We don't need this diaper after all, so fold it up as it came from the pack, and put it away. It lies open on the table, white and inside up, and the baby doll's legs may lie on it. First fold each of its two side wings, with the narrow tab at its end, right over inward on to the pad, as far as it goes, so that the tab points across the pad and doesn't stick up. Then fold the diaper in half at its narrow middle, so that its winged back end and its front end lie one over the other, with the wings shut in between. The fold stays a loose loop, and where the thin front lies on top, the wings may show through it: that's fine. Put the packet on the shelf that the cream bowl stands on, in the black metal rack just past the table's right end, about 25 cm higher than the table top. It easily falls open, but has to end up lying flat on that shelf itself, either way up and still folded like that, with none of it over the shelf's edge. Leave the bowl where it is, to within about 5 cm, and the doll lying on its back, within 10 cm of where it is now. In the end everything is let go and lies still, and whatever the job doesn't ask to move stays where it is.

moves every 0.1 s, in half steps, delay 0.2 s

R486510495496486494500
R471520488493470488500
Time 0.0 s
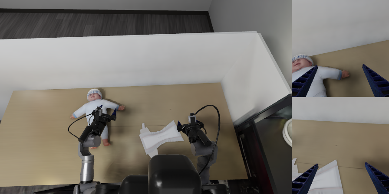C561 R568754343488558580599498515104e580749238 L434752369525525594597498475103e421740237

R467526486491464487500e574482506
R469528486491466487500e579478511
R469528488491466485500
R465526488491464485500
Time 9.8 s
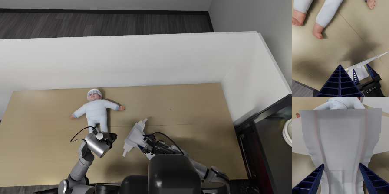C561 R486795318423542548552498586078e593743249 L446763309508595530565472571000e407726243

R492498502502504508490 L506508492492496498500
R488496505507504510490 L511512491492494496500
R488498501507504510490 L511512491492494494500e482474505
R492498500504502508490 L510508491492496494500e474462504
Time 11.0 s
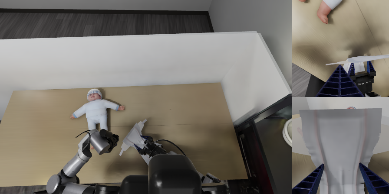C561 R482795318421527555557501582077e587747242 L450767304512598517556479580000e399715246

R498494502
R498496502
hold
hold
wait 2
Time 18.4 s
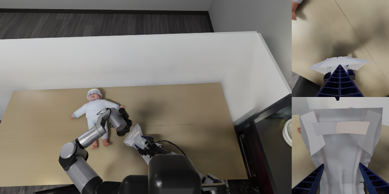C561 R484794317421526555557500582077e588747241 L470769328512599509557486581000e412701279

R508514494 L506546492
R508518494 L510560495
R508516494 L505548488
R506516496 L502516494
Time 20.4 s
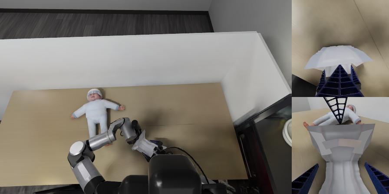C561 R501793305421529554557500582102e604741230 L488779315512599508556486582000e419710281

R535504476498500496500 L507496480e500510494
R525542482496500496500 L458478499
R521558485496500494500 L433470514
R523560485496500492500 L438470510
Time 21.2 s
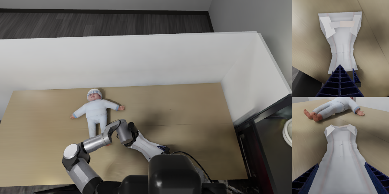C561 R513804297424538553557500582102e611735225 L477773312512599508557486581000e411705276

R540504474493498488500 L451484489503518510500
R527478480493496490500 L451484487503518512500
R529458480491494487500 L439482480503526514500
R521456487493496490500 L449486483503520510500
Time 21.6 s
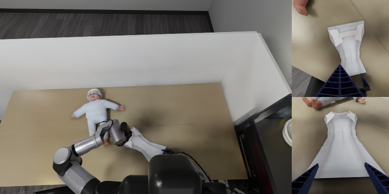C561 R521806291427548549556500583102e615732223 L467769311507599510569488572000e405699272

R490458507493496490495 L455488485503518510500
R465456522491494487495e497510546 L449486483503522512500
R456446533495494490500e490516561 L449486483503520510500
R450468535495494488490 L451486483503518510500
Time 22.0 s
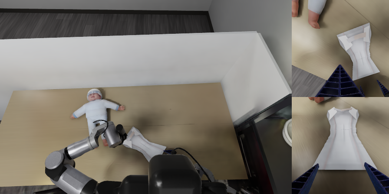C561 R522798290431560542553501585099e618729226 L454766307499599512582494557000e400691266

R442490540493498486490 L449486483505520510500
R435492544493498486494 L451486483505522510500
R462498528496500492500 L469492488502512508500
R462498528496500492490 L490496495
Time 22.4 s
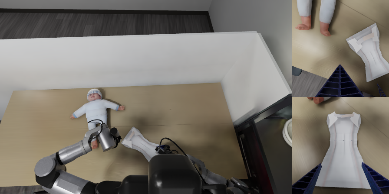C561 R511794298437568537550500586089e611735239 L444763304494599515590499544000e396685260

R454506535491500485490
R437496544493498486495
R464500528495498490500
R469506524489502483500
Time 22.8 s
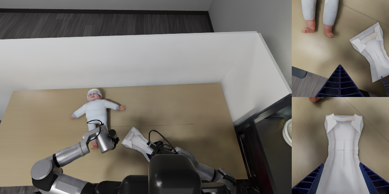C561 R501794305442575533550500587079e598740252 L442763304493598516590500543000e395682258

R464514528482506473500
R465502522491504485500
R479510519491504485500
R481516517487506479500
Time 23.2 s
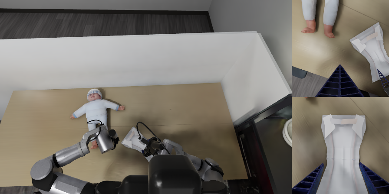C561 R495795309453583528552501586079e583740264 L442763304493598516590500543000e395682258

R473508520489506481500
R489506515495504488500
R491504511495502490500e476476535
R491506511493502488500e472470540
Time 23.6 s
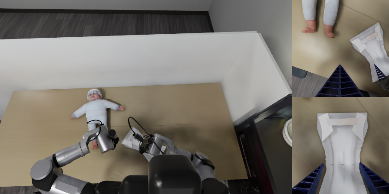C561 R491797312464590523554500584079e571737271 L442763304493598516590500543000e395682258

R487504513495502490500
R492506508496504492500
R492506506496502492500
R492504508496502492500e478470531
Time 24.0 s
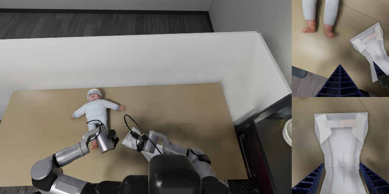C561 R489798313470593520556500583079e566733277 L442763304493598516590500543000e395682258

R492504508496502492500e480466533
R497504512498502492500
R496502504
hold
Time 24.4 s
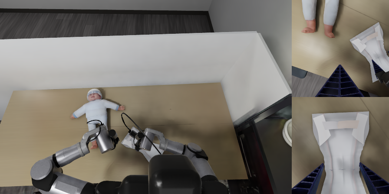C561 R487799315475595517557500582079e562729281 L442763304493598516590500543000e395682258

hold
hold
R500504502
R498508502
R496510502
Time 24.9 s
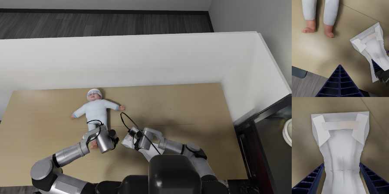C561 R487799315476596517557500582079e560728281 L442763304493598516590500543000e395682258

R498508502e499482516
R498508502500498498505e497478520
R502510508502498496505
R498512504
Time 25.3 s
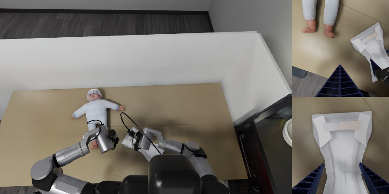C561 R486801315475596516557501582080e560727282 L442763304493598516590500543000e395682258

R496508502
R498508504e497484512
R498510504500498498500e495482514
R502510508
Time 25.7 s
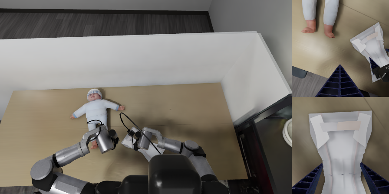C561 R485803315476596516557501582084e559726283 L442763304493598516590500543000e395682258

R500506502
R496508500498500500506
R496510502498500500506
R496510504e491486511
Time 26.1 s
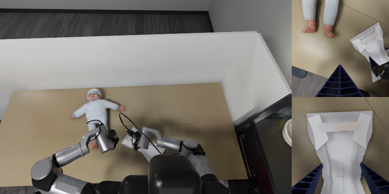C561 R485805316477596515556500583086e557723285 L442763304493598516590500543000e395682258

R498506502e495482512
R502508506502498496500
R502512504
R496512502
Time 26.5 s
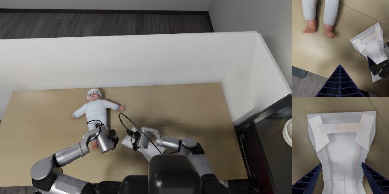C561 R485807317478596515556500583089e556722286 L442763304493598516590500543000e395682258

R498508502
R498508500500500500505
R498510500500500500505e494488506
R500510500e494486508
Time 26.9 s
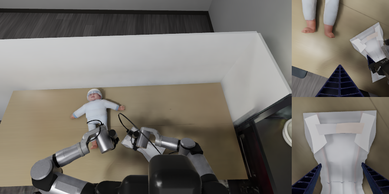C561 R484808317478596515556500583091e554721286 L442763304493598516590500543000e395682258

R504508506
R504510504
R502508500
R500504498
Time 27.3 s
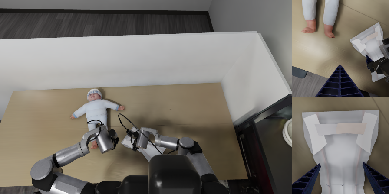C561 R484810317478596515556500583094e554720287 L442763304493598516590500543000e395682258

hold
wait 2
R498504500502498504500
R498510502506498508500
R502512500504500506500
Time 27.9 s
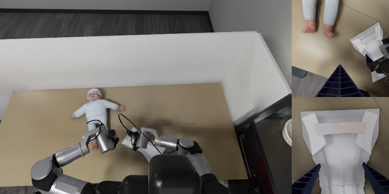C561 R484811317477596515556500583094e554721286 L442763304493598516590500543000e395682258

R502512498
R500510500
R504512500
R500500500
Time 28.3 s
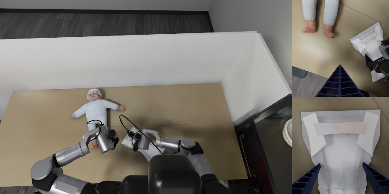C561 R483812318474595517555500583094e556722286 L442763304493598516590500543000e395682258

R500500500500500500500
R502500500
hold
hold
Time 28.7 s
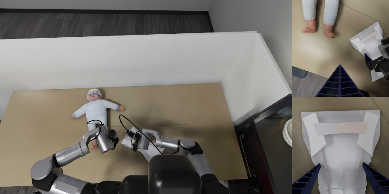C561 R483812318473595517555500583094e555722286 L442763304493598516590500543000e395682258

hold
R502500500500500500460
R502500500500500500460
R500500500500500500470
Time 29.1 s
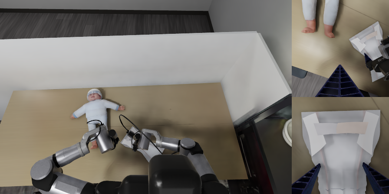C561 R483812318473595517555500583080e556722286 L442763304493598516590500543000e395682258

R500500500500500500473
R500500500500500500473
R500500500500500500473
R504470502507502510490
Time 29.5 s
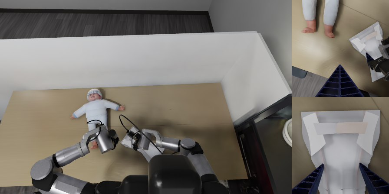C561 R483812318473595517555500583078e558722286 L442763304493598516590500543000e395682258

R508440504513502521490
R508436500515498521490
R502434494515498521490
R502428496516500525490
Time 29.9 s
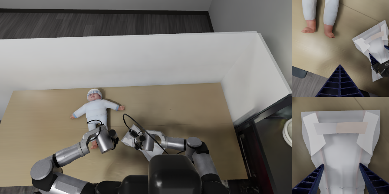C561 R485803319465590525556499583078e568722287 L442763304493598516590500543000e395682258

R504436498513500523490
R506442496516500525490
R510442493520500531490
R511458489520500533490
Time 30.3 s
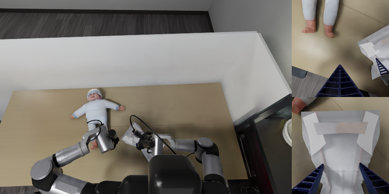C561 R486790319450579536557499582078e583723284 L442763304493598516590500543000e395682258

R507474488520498533490
R509484487520500533490
R511486489522500533490e551546407
R511490489518500527490 L515514521498490494500
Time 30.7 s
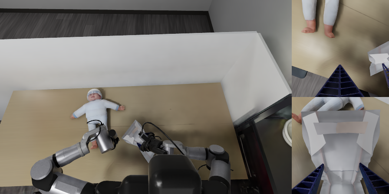C561 R488783318433558547557499582078e596728273 L442763304493598516590500543000e395683258

R511494491513502523490 L531528542495480488500
R510492497513502521490 L535532550495478488500
R508506500511502519490 L533532552497478490500
R502512504511502517490 L535534552497476488500
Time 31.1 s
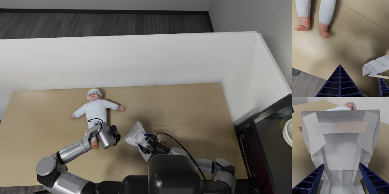C561 R490781316424538553557499582077e602736257 L447767310497599513585496552000e398689263

R500516504509502515490 L533532548495476488500
R494528508507502512490 L533530550495478490500
R489540515504502508490 L535532554497476488500
R487542515504500504490 L535532552497478488500
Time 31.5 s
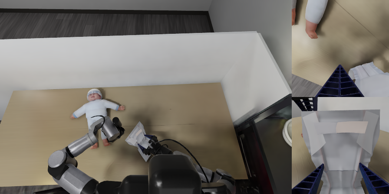C561 R489784317420525555557500582077e599742246 L455774320503599510575491566000e404698270

R493540512 L537534548495476488500
R496536508502502502490 L539532546495476488500
R500534506 L532528538497480490500
R498518504 L517516523500488496500
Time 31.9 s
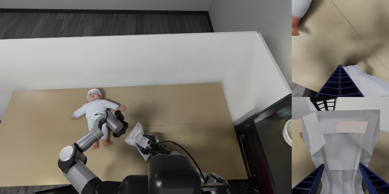C561 R486790318420521555557500582077e592745242 L462779328510599508563487577000e410704275

R502516504 L518512505
R502518502 L526512494
R504522502 L528512492
R502510502 L516506497
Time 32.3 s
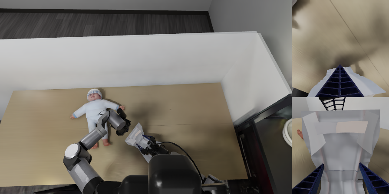C561 R486796319420521556557500582077e588747240 L467783331512599508556486581000e414708278

R502506502 L514504495
R502506500 L514504493
R502508500 L515506491
R502506502 L512506493e506514498
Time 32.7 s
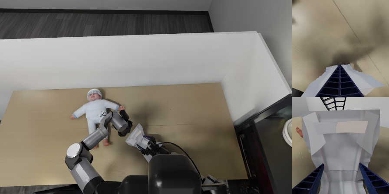C561 R487798319420521556557500582077e587747239 L470784330512599509557486581000e416709278

R500504502 L512506493e506514498
R500504500 L512504493
R502504500 L512504493
L508502496
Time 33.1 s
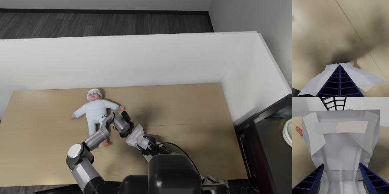C561 R487799318420521556557500582077e586748239 L472785329512599509557486581000e416711278

L504502498
hold
hold
hold
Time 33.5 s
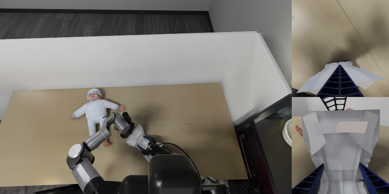C561 R487799318420521556557500582077e586748239 L473785329512599509557486581000e417711278

hold
hold
hold
hold
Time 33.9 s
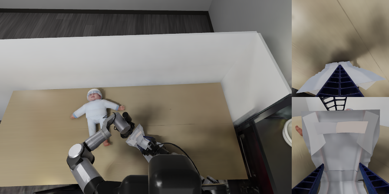C561 R487799318420521556557500582077e586748239 L473785328512599509557486581000e417711278

hold
hold
hold
R500500500500500500526
R500500500500500500526
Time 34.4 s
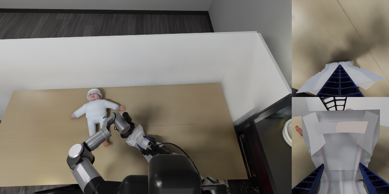C561 R487799318420521556557500582077e586748239 L473785328512599509557486581000e417711278

R500500500500500500521
hold
hold
hold
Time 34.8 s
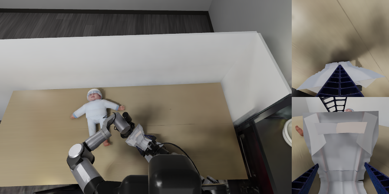C561 R487799318420521556557500582102e586748239 L473785328512599509557486581000e417711278

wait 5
R521492485498500498500 L519490487
R544484469496500494500 L536480474
R552480461494500494500 L550476467
R548474459496498494500 L548476467
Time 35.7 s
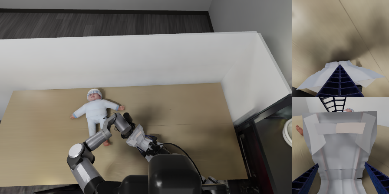C561 R492798316421524556558499582102e592746237 L476784326512599508556486582000e418711279

R548472459496498494500 L550478467
R548472461 L548482469
R527480474496500500500 L529490480
R525484480496500498500 L525496482
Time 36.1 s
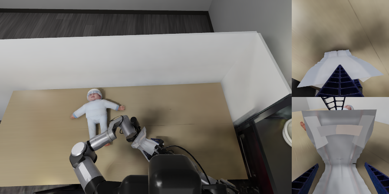C561 R502793308421529555557499582102e605740234 L486780319512599508556486582000e420712280

R527480478 L529500480
R529484478498500498500 L531500478
R517490485 L519500485
R508494494 L517502487
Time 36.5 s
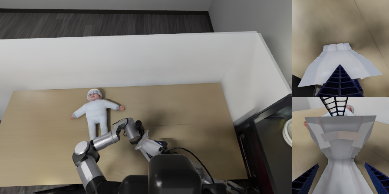C561 R508790304422531554557499582102e611736231 L491779316512599509556486581000e423713282

L517504489
L515504489
L511502491e502492506
L511500491e500490508
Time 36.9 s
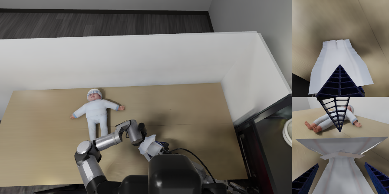C561 R509789303422531554557499582102e612735230 L494780314512599509556486581000e425714282

L510500491
L511502491
L514502493
L508500496
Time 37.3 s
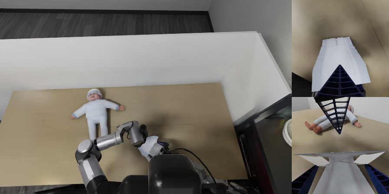C561 R509789303422531554557500582102e613735230 L496781312512599509557486581000e426714283

L504500498
hold
hold
hold
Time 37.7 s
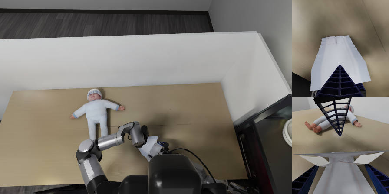C561 R509789303422531554557500582102e612735230 L497781312512599509557486581000e425713283

hold
R506516496498500498500 L474486504
R512532493 L446474509
R510530493 L453476513
R510530493500500496500 L456478509
R511534491498500496500 L444474507
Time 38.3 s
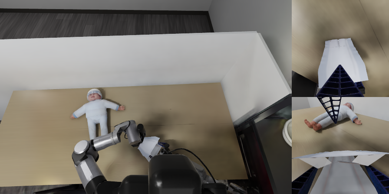C561 R511794302422532554557501582102e612735229 L490777313512599509557486581000e420710281

R510530493 L454478509
R510528493498500496500 L454480503502506502500
R511532491498500494500 L442478497502512504500
R508526492 L456484501502508504500
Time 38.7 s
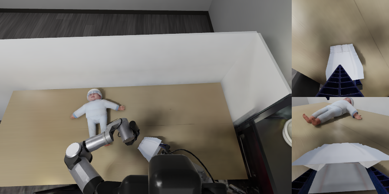C561 R513799301423535554557501582102e611736228 L480773314511599509559486580000e414706278

R511522487498498494500 L459484492502514508500
R519526485498498492500 L443482483503526512500
R515520489498500494500 L457486491502518508500
R521512483496498494500 L457488489502516508500
